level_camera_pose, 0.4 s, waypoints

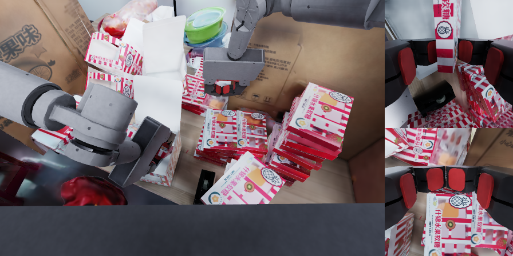R 122 565 584, 3 91 40, 100 1 -8, 1. L -122 631 341, 7 87 48, 57 -44 70, 4. Base. Head 0 54. Camera 801, -1 82 58, 100 1 0
R530641396503591540600501492001 L470658335507587548557456570004 B500500500 E500500

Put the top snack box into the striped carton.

R530641396503591541600501492000 L473670346511586549524449583000
